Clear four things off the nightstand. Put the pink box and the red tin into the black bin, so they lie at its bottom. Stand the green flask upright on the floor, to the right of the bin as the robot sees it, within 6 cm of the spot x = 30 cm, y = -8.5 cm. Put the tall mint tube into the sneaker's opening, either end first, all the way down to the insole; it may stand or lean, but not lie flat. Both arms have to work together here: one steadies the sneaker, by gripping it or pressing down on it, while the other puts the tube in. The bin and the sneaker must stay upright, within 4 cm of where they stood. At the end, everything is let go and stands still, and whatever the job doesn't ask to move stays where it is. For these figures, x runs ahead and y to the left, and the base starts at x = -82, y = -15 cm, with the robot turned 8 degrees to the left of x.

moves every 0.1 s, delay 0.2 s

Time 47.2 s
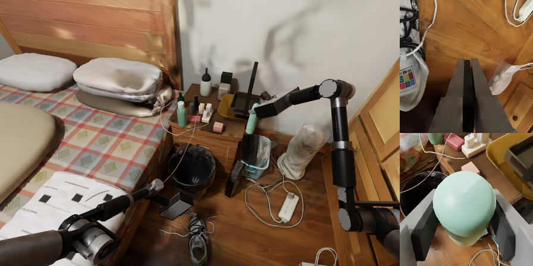C546 R558627407456570556578500562028e606632299 L498755347568573497572434524000e423634294 E500547

R500496500 L500515500
R500497500 L500516500
R500496500 L500516500
R500496500 L501516500
R500496500 L500515500
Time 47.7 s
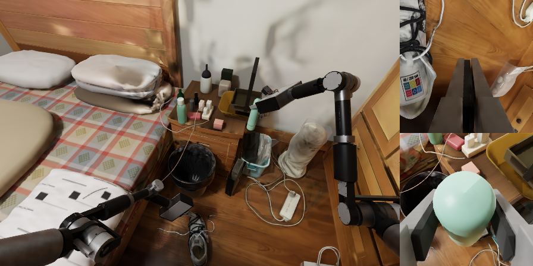C546 R555622403456570556578500562028e601630297 L494757342568573496572435524000e419635291 E500547

R500495500 L500510500e497508505
R500494500 L500510500e497508505
R500494499 L498515499
R500495500 L500516500
R500497500 L500516500
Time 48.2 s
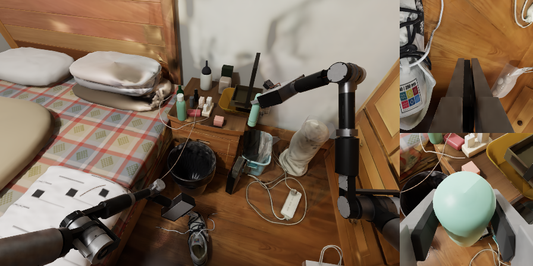C546 R554613403456570556578500562028e601624301 L496753343569572496571434524000e419631292 E500547

R500496500 L500515500
R500495500 L500515500
R500495500 L500515500
R500495500 L500511500
R500494499 L500511500
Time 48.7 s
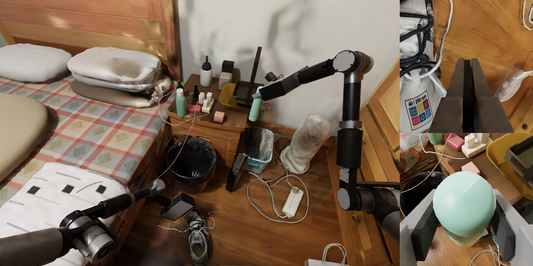C547 R555608401456570556579500562028e601623302 L496755341569572496571434523000e419634291 E500547

R500494499 L500513500
R500495500 L500515500
R500496500 L500515500
R500496500 L500516500
R500495500 L501515500
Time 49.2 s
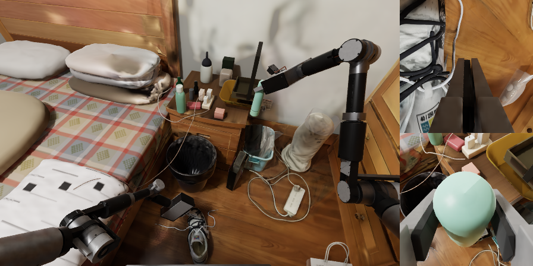C546 R554602400455570555577500563028e602620305 L496757338569573497571434525000e421635287 E500547

R500495500 L501514500
R500495500 L500510500
R500495500 L499510500
R500494499 L500510500
R500495500 L500510501
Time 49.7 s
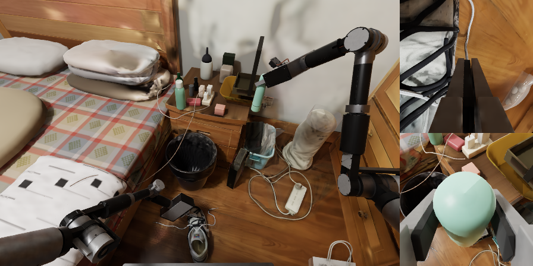C546 R554595404455570555577500563028e601614313 L496755343568573497571434525000e421633292 E500547

R500497500 L500509500
R500497500 L500509500
R500496500 L500507500
R500496500 L500507500
R500497500 L500506500
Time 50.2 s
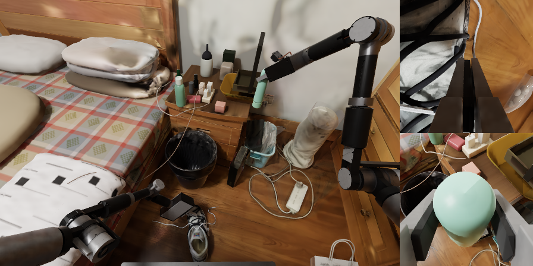C546 R554591406455570555578500563028e600612316 L495756346568573497571434524000e420633295 E500547

R500497500 L500506500
R500497499 L500505500
L500505500
L500504500
L500504500
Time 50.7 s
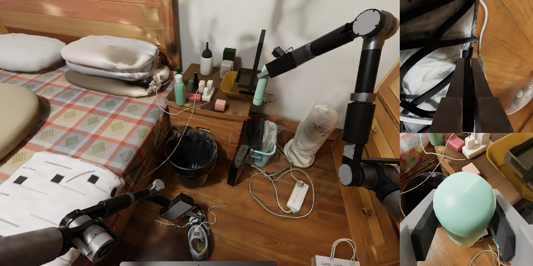C546 R555585408456570556578500562028e600607320 L495754348568573496571434524000e419631298 E500547

L500504500
L500503500
L500503500
L500503500
L500503500
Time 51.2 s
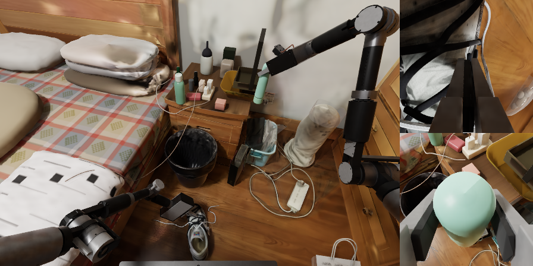C546 R554581404455570555577500563028e601603317 L496751343568573497571434525000e421629292 E500547

L500504501
L500503500
L500503500
L500503500
L500503501
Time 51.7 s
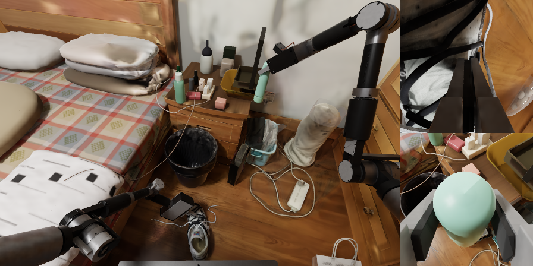C546 R554579404455570555577500563028e601602318 L496751344568573497571434525000e421628292 E500547

L500503500
L500503500
hold
hold
hold
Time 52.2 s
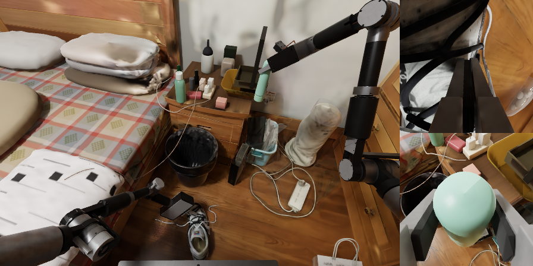C546 R552580405456570556579500561028e596604317 L492752346569572495571434523000e416630297 E500547

hold
R497505500501498499500e501503499
R487520500502494497500e504511494
R473540497503489494500e507520488
R460561490504483491500e510529482
R451580481504479490500e513536476
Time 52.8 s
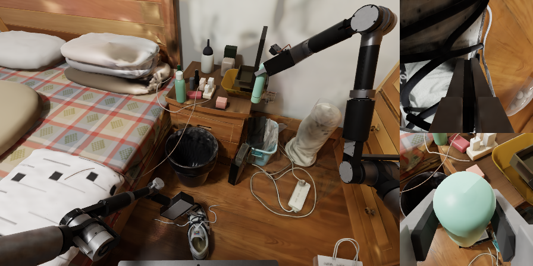C546 R547585405455570555575496566028e597607315 L492752346569572495571434523000e416630297 E500547

R444599467502475491500e517540469
R440613450501472493500e519542463
R441622432499472495500e521541458
R445626414496473498500e522538455
R453622399494474500500e522534453
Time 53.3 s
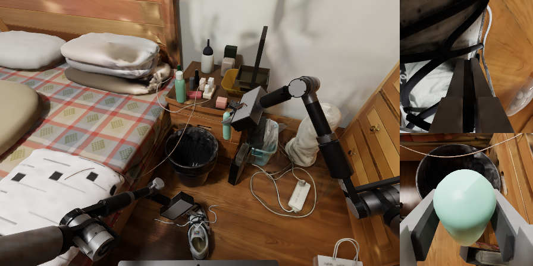C546 R518632388444574537537482591028e605625300 L492752346569572495571434523000e416630297 E500547

R462613389492477502500e521530453
R471599387491481504500e520524455
R482580395491485504500e518518461
R490563407492489503500e516513466
R495545428494492502500e512509475
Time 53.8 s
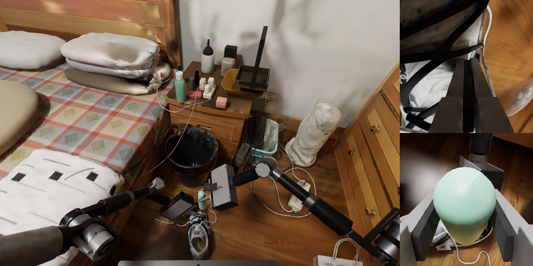C546 R495690334432573502496494600028e615641278 L492752346569572495571434523000e416630297 E500547

R498526456496495502500e507505485
R500510484e503502494
R500502498
R500501500
hold
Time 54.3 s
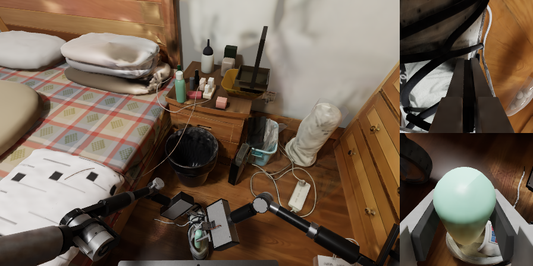C546 R492705309429570489486501599028e619645267 L492752346569572495571434523000e416630297 E500547

hold
R501506502
R501512504
R501513504e487510485
R500513502e485512481
R498513499
R499515498
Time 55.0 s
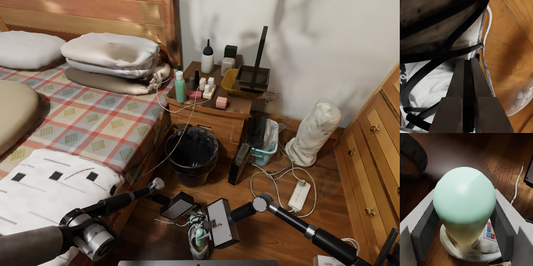C546 R493710311429570490486500599028e617646265 L492752346569572495571434523000e416630297 E500547

R500515499
R500514500e489507488
R500513500e488508486
R499513499
R500514499
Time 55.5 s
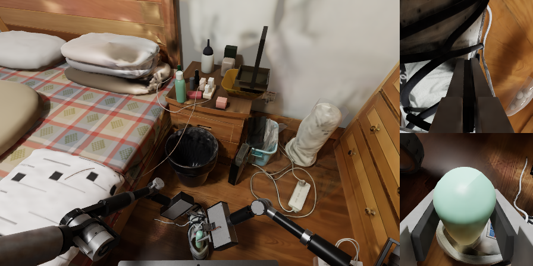C546 R493717311429570490486500599028e612649260 L492752346569572495571434523000e416630297 E500547

R499514499
R499513499
R500512499
R500512500e492504493
R500510500e491504493
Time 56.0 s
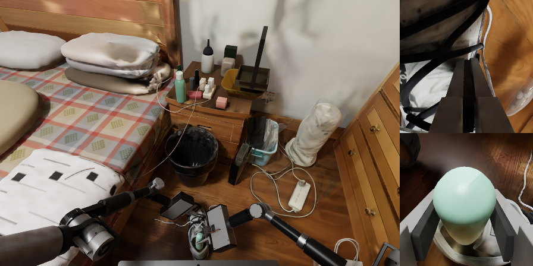C546 R493723311429570490486500599028e609650258 L492752346569572495571434523000e416630297 E500547

R499508499
R499508499
R499508499
R500507500
R500506500
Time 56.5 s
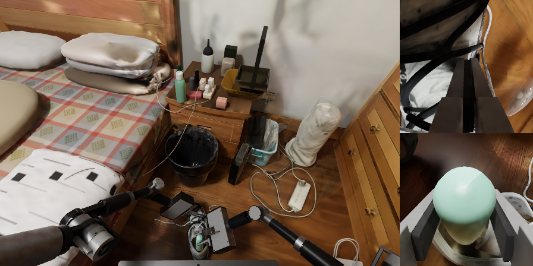C546 R493728311429570490486500599028e606651256 L492752346569572495571434523000e416630297 E500547

R500506500
R500506500
R500505499
R500504499
R500504500
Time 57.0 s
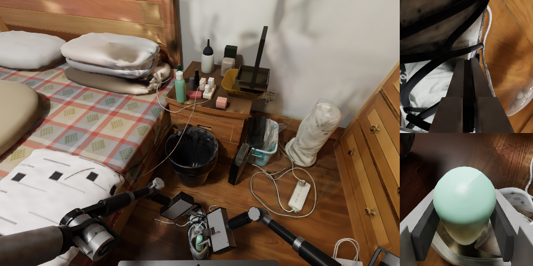C546 R493731311429570490486500599028e605651256 L492752346569572495571434523000e416630297 E500547

R500504500
R499504500
R499503499
R500503499
R500503500
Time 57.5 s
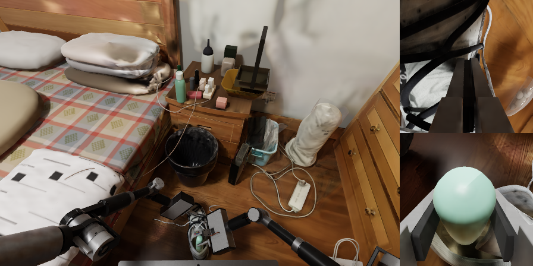C546 R493733311429570490486501599028e604651256 L492752346569572495571434523000e416630297 E500547

R500503500
R500503500
R500503500
R500503500
R500503500
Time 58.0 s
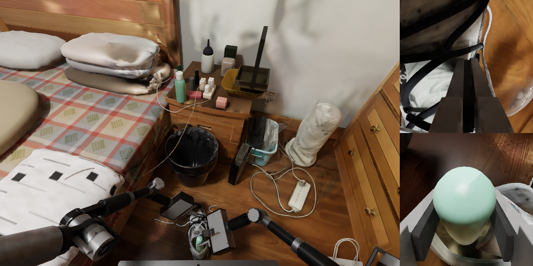C546 R493734311429570490486500599028e603652256 L492752346569572495571434523000e416630297 E500547

R499503499
R500503499
R500502500
hold
hold
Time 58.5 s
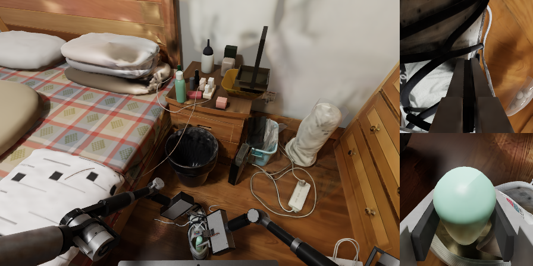C546 R493735311429570490486500599028e603652256 L492752346569572495571434523000e416630297 E500547

hold
hold
R499501500500500500516
R500501499500500500516
R500500500500500500505
hold
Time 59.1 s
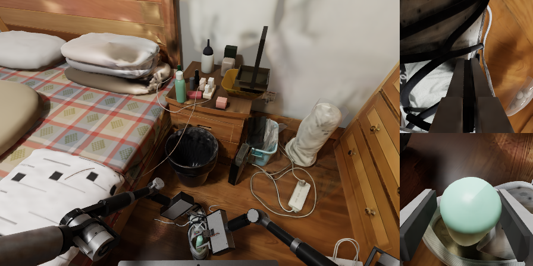C546 R493735311429570490486501599041e603652256 L492752346569572495571434523000e416630297 E500547

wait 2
R500479500
R500456500
R492449501501503500500
R484450502501506500500
R475452501501506500500
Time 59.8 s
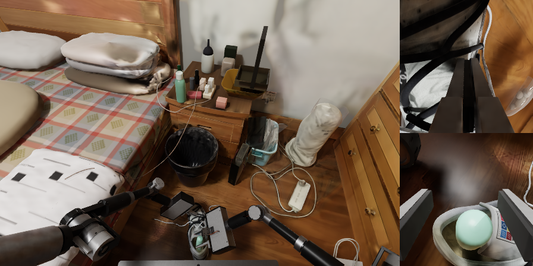C546 R492723310429570490487501599044e606651256 L492752346569572495571434523000e416630297 E500547

R470455502501506500500
R466457502500506501500
R464457502500506501500
R463458501501507500500
R462459501501507500500
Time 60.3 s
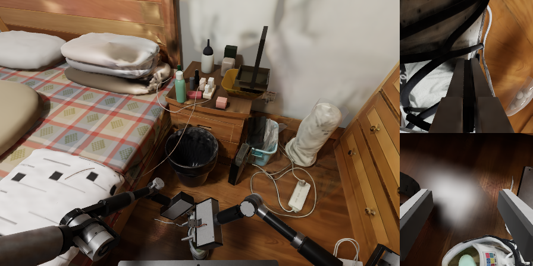C546 R478699311429570499500501600044e603651258 L492752346569572495571434523000e416630297 E500547

R461459501501506501500
R460459501501506501500
R476476500500503501500
R492492500
hold
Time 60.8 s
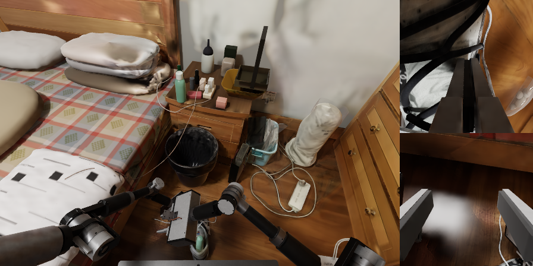C546 R459679312429570508512500599044e588650262 L492752346569572495571434523000e416630297 E500547

hold
hold
L503496503e500500501
L513482512501503498500e499500502
L527464517503506496500e498500503
L541449516504509494500e496499503
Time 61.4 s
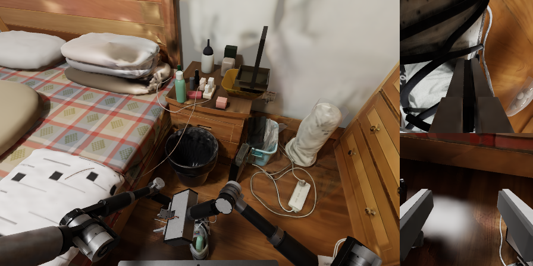C546 R458677312429570508512501599044e586650263 L493751346569572494571434523000e416630297 E500547

L548442502503512493500e496499503
L551438489502514493500e493501502
L546444476501514494500e493502501
L536456472501512496500e495502501
L521474479500508498500e496501500
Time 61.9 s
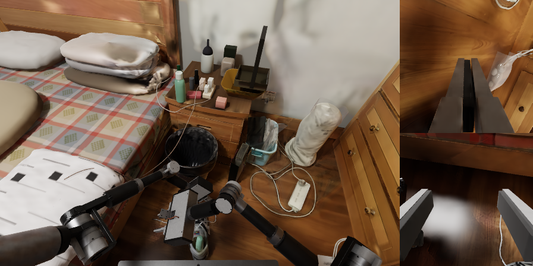C546 R458678312429570508512501599044e586650263 L518721348575564483565424505000e415629298 E500547

L507491491500503499500e499500500
L501498499
hold
hold
hold
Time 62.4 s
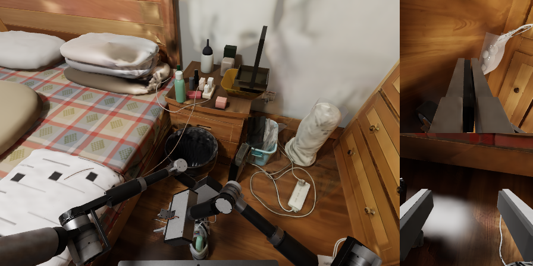C546 R458678312429570508512501599044e586650263 L525712341575562476563423499000e413630298 E500547

L500476500500500500540
L500452500500500500540
L498468500501501500540
L498493500501501500540
L500500500500500500526
L500500499500500500507
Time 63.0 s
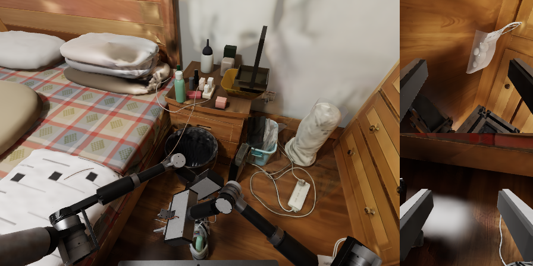C546 R458678312429570508512501599044e586650263 L526699341575561476563422500066e407631299 E500547

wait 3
B499499495
B498499489
B497498484
B496498481
B495497480
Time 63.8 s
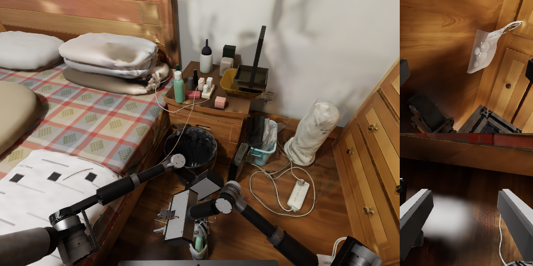C546 R459678312429570508512501599044e586650262 L526700340575561476563422499081e407631299 E500547

B495497479
B495497479
B495498479
B495498479
B495498479
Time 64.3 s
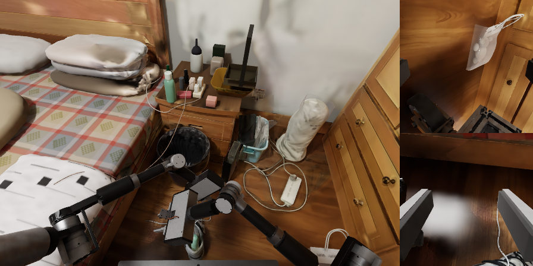C547 R461679307429570508511501599044e588652259 L528701336575561476563422500081e409632294 E500547

B495497479
B495497478
B495497478
B495498478
B495498479
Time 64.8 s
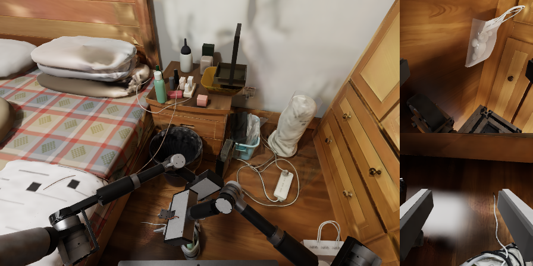C547 R464681308429570507510501599044e593653260 L531703337576561477563422500081e413634294 E500547

B495498479
B495497479
B495497479
B495497479
B495497479
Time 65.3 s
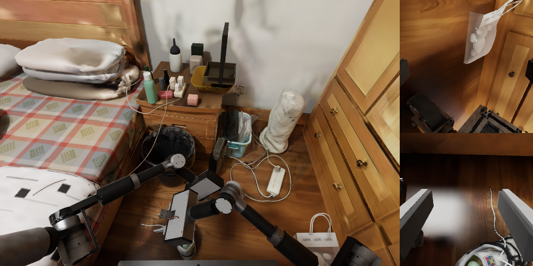C546 R462679309429570507511501599044e591652261 L529701339576561477563422500081e411632296 E500547

B495497479
B495497479
B495498479
B495498478
B495498478
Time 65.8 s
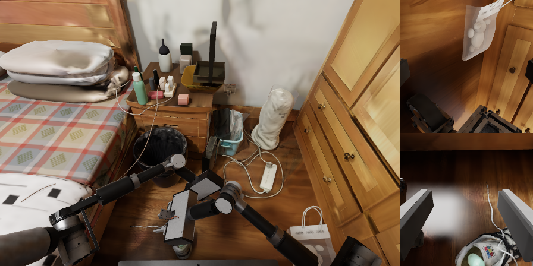C546 R468679310429570507510501600044e597651262 L535701339576561477563422501081e417632296 E500547

B495497478
B495497479
B495497479
B495497479
B495497479
